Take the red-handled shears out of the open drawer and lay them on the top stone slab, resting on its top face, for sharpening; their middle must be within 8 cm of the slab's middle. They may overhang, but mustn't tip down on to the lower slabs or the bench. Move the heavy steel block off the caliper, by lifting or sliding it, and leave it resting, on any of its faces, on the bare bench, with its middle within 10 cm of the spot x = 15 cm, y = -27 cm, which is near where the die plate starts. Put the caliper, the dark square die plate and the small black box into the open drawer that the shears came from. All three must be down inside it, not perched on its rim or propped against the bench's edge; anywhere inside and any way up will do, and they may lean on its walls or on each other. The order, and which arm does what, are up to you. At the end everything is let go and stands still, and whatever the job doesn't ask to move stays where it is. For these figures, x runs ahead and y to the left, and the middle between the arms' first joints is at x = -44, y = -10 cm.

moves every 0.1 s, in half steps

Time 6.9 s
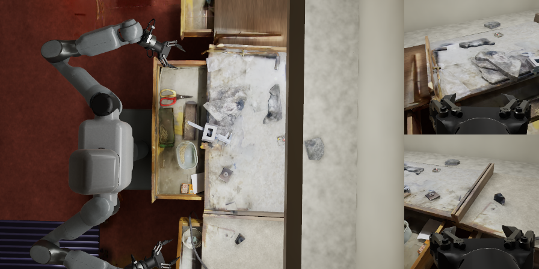C589 R481963118578555529534501406090e337930126 L487962342576556466459501409089e348931343

R516508518498494502500 L497514490503496506500
R534516536496490504500 L494530483503490512500
R563530573493478507500e555452423 L490548465504486518500e490460501
R584540597493470507500e588438395 L489560457505484522500e493432511
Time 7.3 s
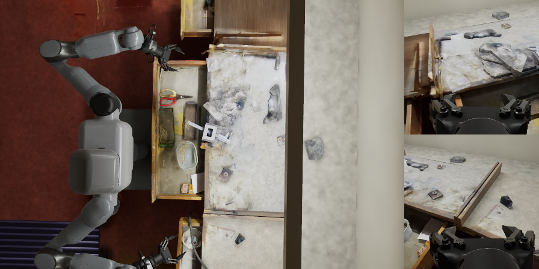C589 R490966126574558534542499409090e345926117 L487969339574563475468500405089e347926343

R588554615493464513500 L482572448503486526500
R592552616494464515500 L482572446501488526500
R592546616493464513500 L481580442499492526500e543410543
R591540620493464511500e684458418 L479586438499494526500
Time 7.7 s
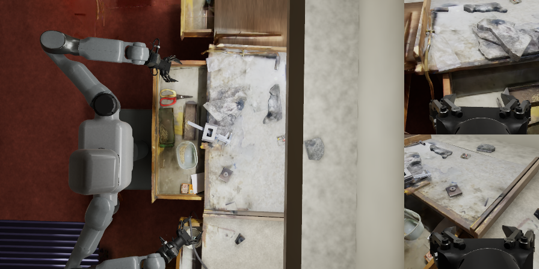C589 R508976147560565546562499421090e374919097 L484984329563575483478496403089e353911350

R585538623491464513500e694460439 L476592436501494526500
R581540627488464516500 L478590434499494526500e585482556
R580536630486466514500 L478586436501494524500e591492556
R578534634486466514500 L481580444505494522500
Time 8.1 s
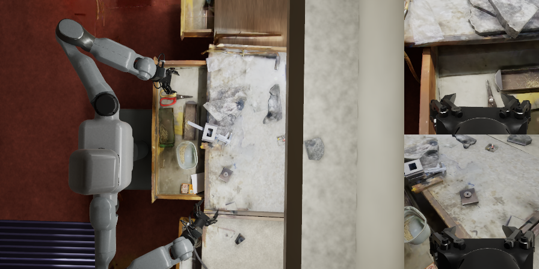C589 R525983170542575552577500437090e412913090 L480999318550586488485494401089e370908361

R571530625482470514500 L482570446504494518500
R564528615479472512500 L484562453506492513500
R547516589485478508500 L486546465505494509500
R533510559491486505500 L489530475503496508500
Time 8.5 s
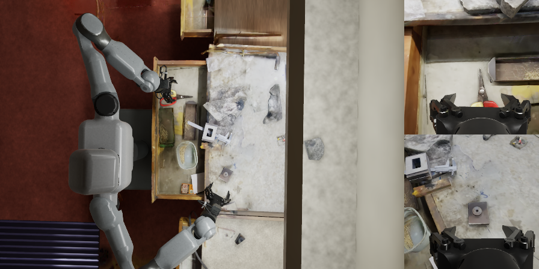C589 R536987188528583549587500450090e442907097 L478999310543590494491497400089e386910368

R517504524494494503500 L495514489
R505502507e515484508 L499504494
hold
Le496508498
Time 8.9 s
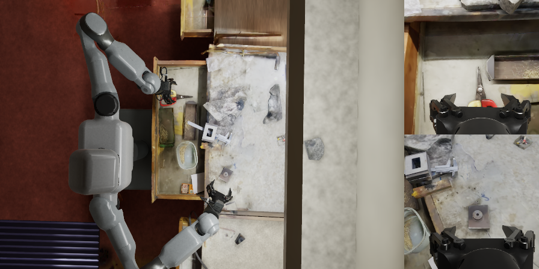C589 R537988190526584547588500452090e447904100 L477999309542590494492497400089e390911368

Le496508498
hold
hold
hold
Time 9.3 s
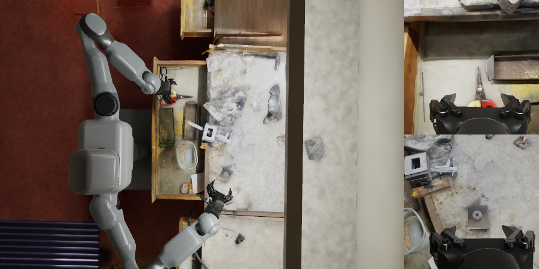C589 R537988190526584547588500452090e447904100 L477999309542590494492497400089e390911368

hold
R505512507500500500486 L498522498500498500460
R510524515500500500486 L498542496500494500460
R509542527500500500490 L495568493500490502461
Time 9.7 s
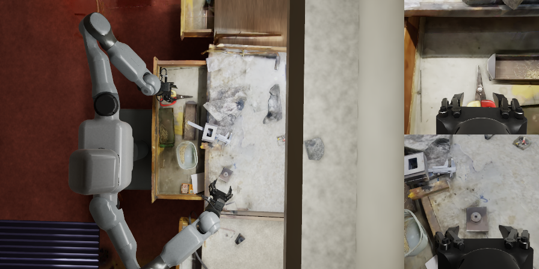C589 R539990192527584547587499451077e450905101 L478999308543590496496497400054e395912369

R512554533e541486527 L497584490500488502480
R510556533e544478531 L501580494500494504491
R511550523 L508568499
R508532517 L510542503
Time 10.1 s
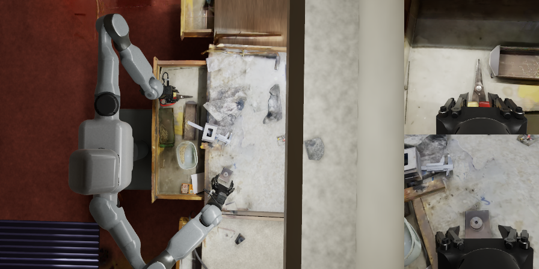C589 R542999198527584548587499451076e457903106 L479999307543590498500497400040e411914370

R501524512 L504524502
R501516508e516480516 L502514500
R501514506e516472516 L502510498
R502510502 L502510498e524496497
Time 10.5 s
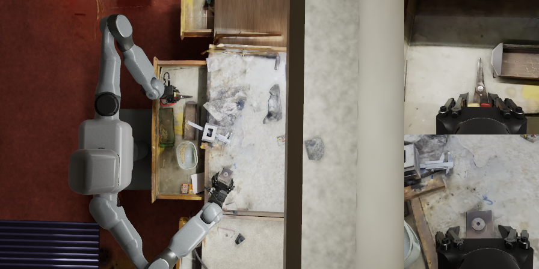C589 R542999200527584548587500451076e460900108 L480999308542591498500498400040e415914370

R502508504 L504510496e526494497
R500504502 L504504500
Re505490505
R500500500 L500500500
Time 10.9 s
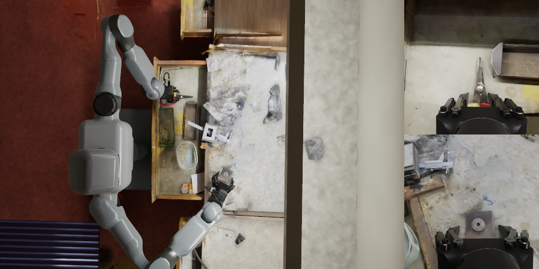C589 R542999200527584548587500451076e460899109 L480999308542591498500498400040e416914370

R500500500
hold
hold
hold
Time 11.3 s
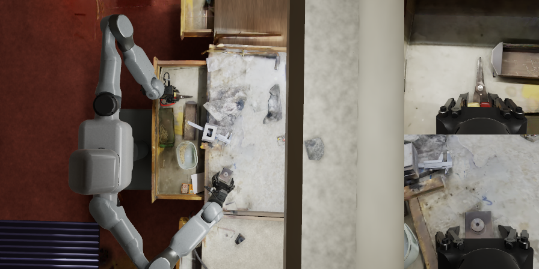C589 R543999200527584547587500451076e461899109 L480999308542591498500498400040e416914370

R498500500502500500460 L500500500500500500461
R498500500502500500460 L500500500500500500461
R498502498500500502460 L500500500500500500473
R498502500500500502460 L500500500500500500476
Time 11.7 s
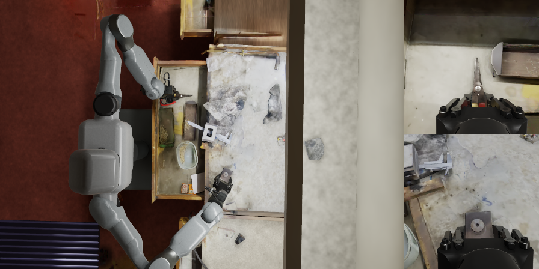C589 R543999200527583548587500451052e460899109 L480999308542591498500497400025e416914370

R498502500500500500460 L500500500500500500476
R498502500500500500460 L500500500500500500476
R492486499 L506486503500498500490
R486468498500496500490 L511470509500496502490
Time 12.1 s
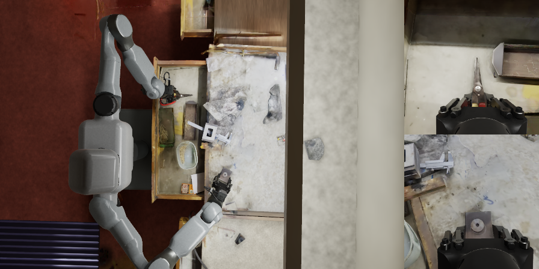C589 R541999200526584548588501452052e459898109 L480999309541591498501498400025e414914370

R475446497502492498490 L520452512502494502490
R473430495503492494490e459460481 L524440513502492500490
R475446495503494494490e464460484 L521450508
R481462496504496496490 L516466502500496500490
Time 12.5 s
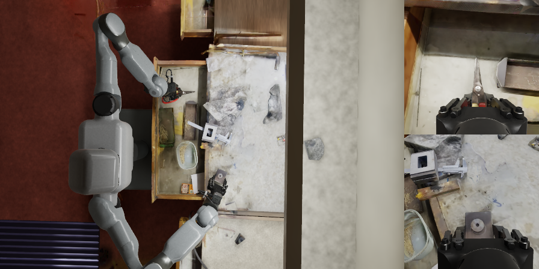C589 R534994199524583550590500456052e454893106 L483999311540592501505499400025e407914370

R494478499 L508484501
R504486500 L506492497
R506490501
R506492501
R506492501
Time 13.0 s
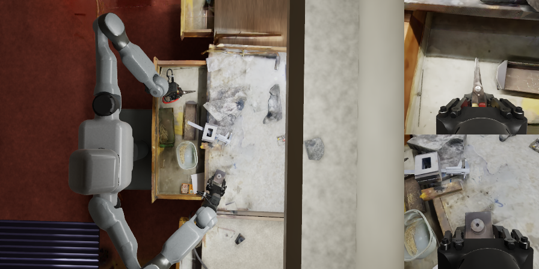C589 R533992199524583551590500457052e452892105 L484999311540592501506499400025e407914370

R506492501
R504494502
R504496502
hold
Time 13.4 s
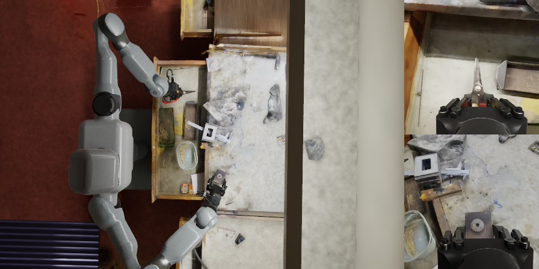C589 R534992199525582551590500457052e451892104 L484999311540592501506499400025e407914370

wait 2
R482492498500498500490 L506478503
R459486497500496500490 L513454509500496500490
R416490492502492502490 L525410509500492500490
R386496489502492502490 L531382506500492500490
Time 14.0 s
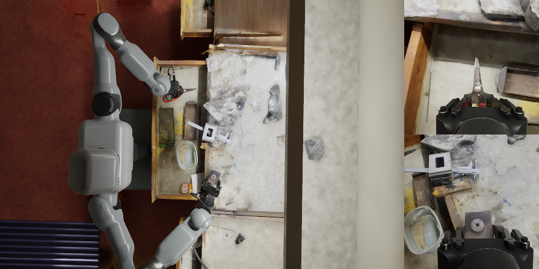C589 R523990198523582552592499461052e444893100 L486999313537593503510499400025e403915370

R370504489502494504490e406512457 L546364497502496496490
R366506494502494504490e401522459 L547364490
R372522493502494502490 L576384477
R373536499502494504490 L603408470
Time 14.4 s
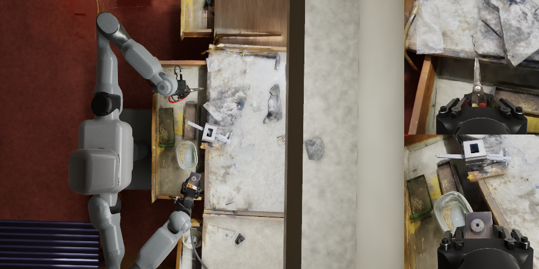C589 R498993196520582553594500465052e426899093 L497988308537593503510499401025e412913370

R386566503501496506490 L623444465500498496490
R400586510500496504490 L633472462
R417606510498496504490 L630488459500498502490
R425612515498496504490 L630492459
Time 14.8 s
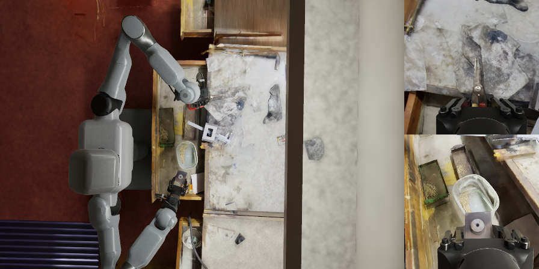C589 R483999197520582553594499467052e420906091 L523982299538593503510499401025e440902363

R439602511496496504490 L630496461498494504490
R445590511497494506490e577486519 L626500461497492506490
R463582508497496506490e585492524 L607508471496492504490
R471580507497498506490 L586516478498494504490e568486444
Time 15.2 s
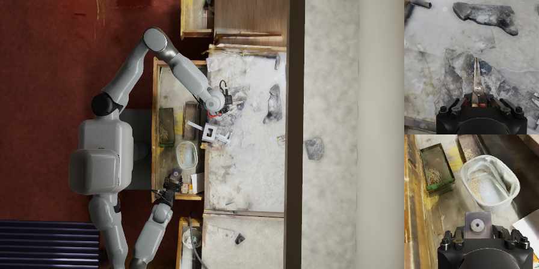C589 R477999199518583552595499468052e433904094 L545982290534594503514498401025e461897351

R479562509 L555536488e546498462
R481546508 L536546496
R489528505 L515540504
R490520503 L506524501
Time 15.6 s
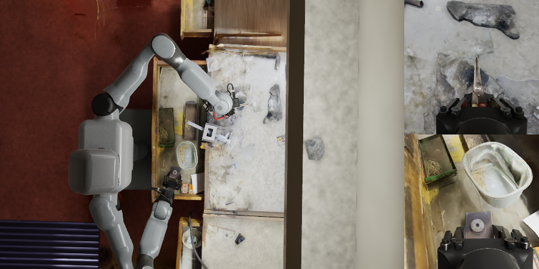C589 R475999200517584552595500469052e442906097 L551989289533594503515498401025e468898346

R492516503 L504514500
R492516503 L502516500
R492510503 L502510502
R494504501 L502504502
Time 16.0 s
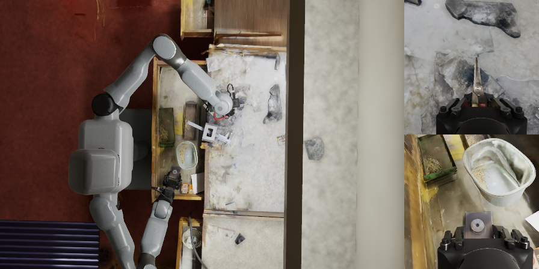C589 R475999201517584552595500469052e444907098 L551992288533594503515498401025e468899346

R494502501
R494502501
R494502501
R494502501
R494502501
R496502500
R496502500
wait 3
R498500498500500500520 L500500500500500500519
R498500498500500500520 L500500500500500500519
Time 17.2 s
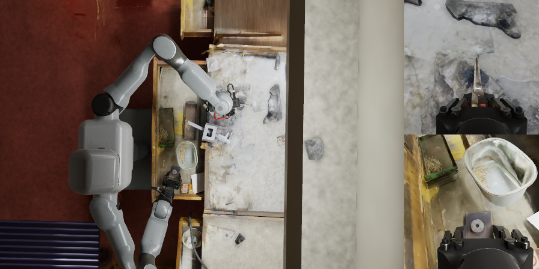C589 R474999201516584552595501469060e444907098 L552992288533594503515498401032e468899345

R500500500500500500518 L500500500500500500516
R502500500500498500505 L500500500500500500505
hold
R506500497
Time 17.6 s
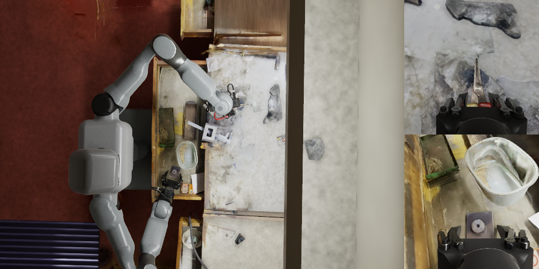C589 R474999201516584552595501470071e444907098 L552992288533594503515498401043e468899346

hold
R499480488 L494484501
R495460478 L488470499
R505420477498502500500 L471452507500504498500
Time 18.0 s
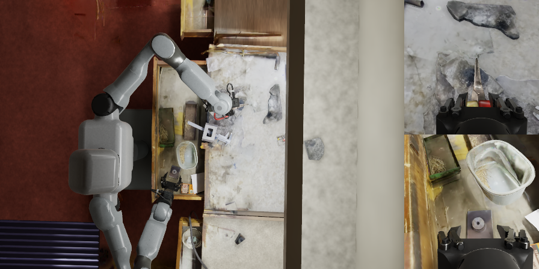C589 R473999198514585551596502471071e437905095 L550988289533594503515498401043e466898347

R518392482496502500500 L453444514500506498500
R543368505496500498500 L457458513499524492500
R557366520494498499500 L470476505497544488500
R569374542496496496500 L469488508497540490500
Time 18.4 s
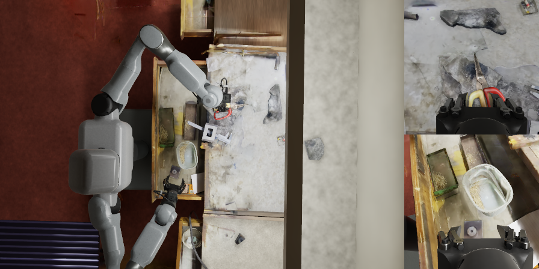C589 R479999198511587548595504470071e429898094 L543981291539592494494496400043e455896355

R573386556496494496500 L471486507497532488500
R577416574496494496500e611398572 L462484519501530488500
R581436589496496496500e622396592 L453488526501530488500e426442519
R580458595494494497500 L448488524501530490500
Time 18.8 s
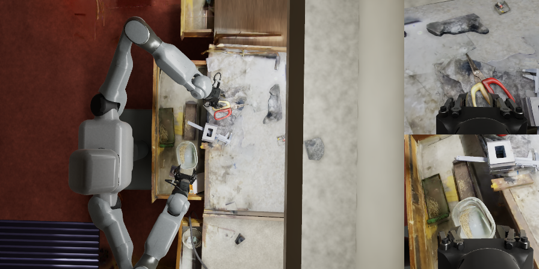C589 R494991214511588547596503471071e448881107 L537977294545588483470497405043e442884359

R579466604496494496500 L448488524499528492500
R575474608496496498500e599438625 L462492517497522494500
R575474608494498499500e587436637 L475496511498514496500
R572476596490498497500 L486500504500506500500e487476493
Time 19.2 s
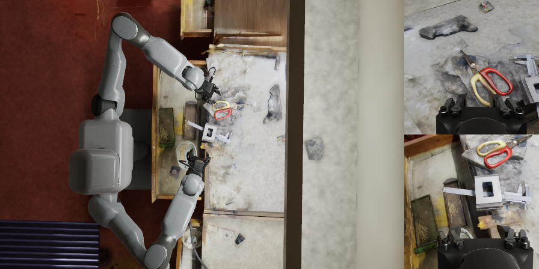C589 R510985235511589544596502471071e466870129 L531976297546585476457498410043e431881362

R565478587490498497500 L494500501e500460484
R542488566494496499500e530460599
R525492545e512458581
R514498513 Le503474488
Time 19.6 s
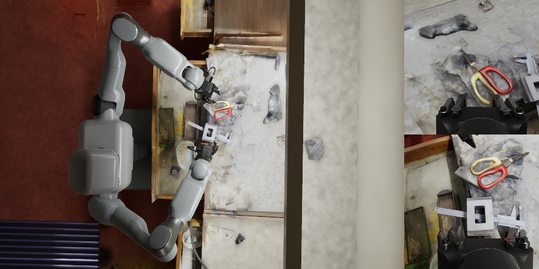C589 R518982246511590542596500473071e472864146 L530975297546586476456498410043e432876360

R506500503 Le503474488
hold
hold
hold
hold
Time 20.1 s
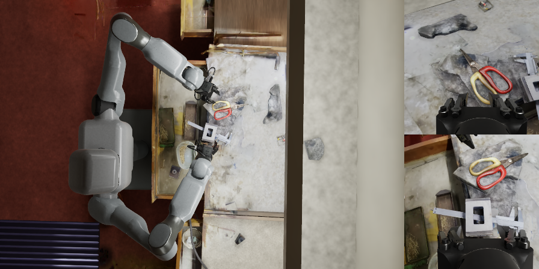C589 R518982246512590541596500473071e472863148 L530976297545586476456498410043e432874359

hold
hold
hold
hold
hold
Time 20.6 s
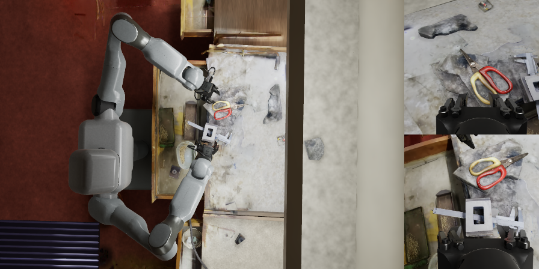C589 R518982246512590541596500473071e472863148 L530975297546586476456498410043e432874358

R503518510498498500518
R507536521498496500518
R507556527500496500513e528516549
R507566529e532522553
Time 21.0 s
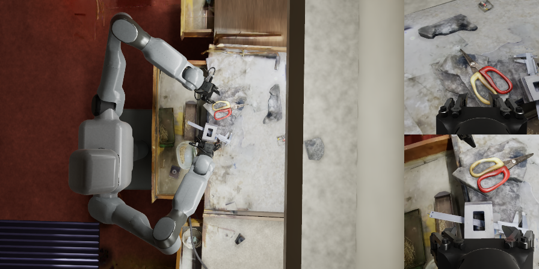C589 R520989251511590542597500475089e477866153 L530975297546586476456498410043e432873358

R504558520
R500544518
R501532512
R501526510
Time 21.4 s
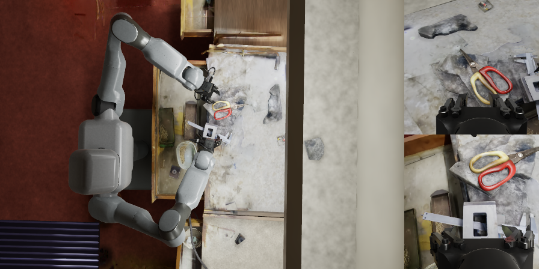C589 R521997254511590542597500475089e481870159 L530975297546586476456498410043e432873358

R501514506
R500506502
hold
hold
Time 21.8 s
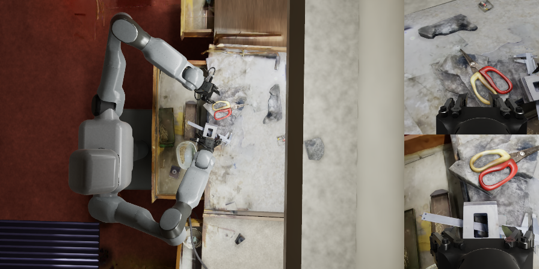C589 R520998255510590542597500475089e481871160 L530975297546586476456498410043e432873358

R502500500498500500460
R502500500498500500460
R500500500500500500460
R496500500500500502460
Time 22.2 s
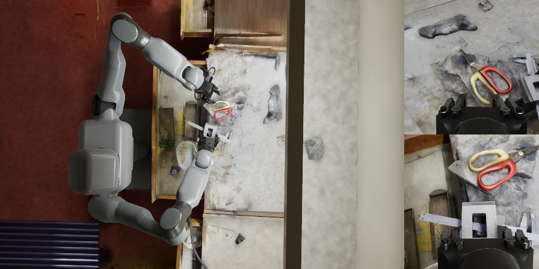C589 R521998255511591541597500475063e481870160 L530975297546586476456498410043e432873358

R498500500500500502460
R498500500500500500460
hold
hold
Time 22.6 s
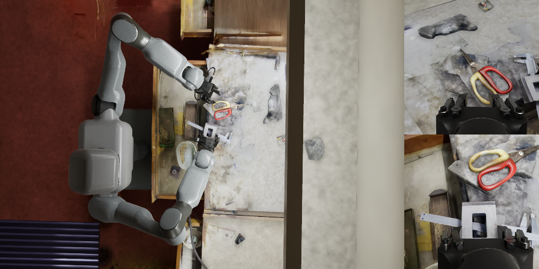C589 R521998255511591541597500475063e481870160 L530975297546586476456498410043e432873358

R498480498
R497458494
R507446495
R522442499
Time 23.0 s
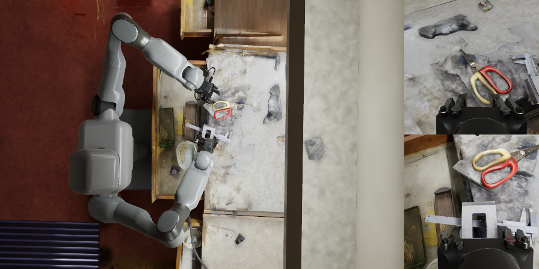C589 R519995252508591540597502475063e479868159 L530975297546586476456498410043e432873358

R521460504
R515476506
R511484507
R513484507
R513484509
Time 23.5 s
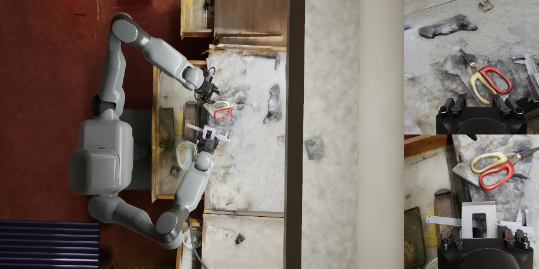C589 R519991252509591540597501475063e478866157 L530975297546586476456498410043e432873358

R513484509
R511488507
R508492503
R506496501
